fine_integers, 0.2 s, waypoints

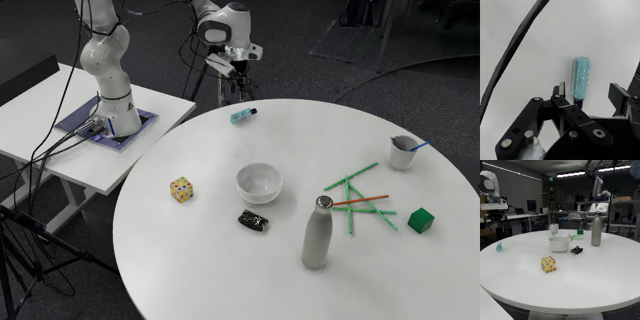R 390 226 138, 0 -2 -100, -89 45 -1, 61. Camera 1007 -979 1017, -34 67 -67, 89 45 0
39041,22567,13786,16397,-26699,225,6060

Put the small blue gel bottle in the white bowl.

39654,25063,8654,16205,-26919,97,8760
